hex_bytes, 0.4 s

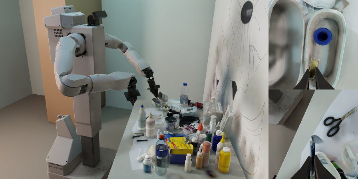R -12 708 1649, 3 94 33, 95 -13 29, 6. L 195 813 2052, 34 92 -19, -88 25 -40, 9. Camera 886, 0 34 94, 100 0 0

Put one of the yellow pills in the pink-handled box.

8017FE807800800800FFF7FF7E98047F97FC801FFF
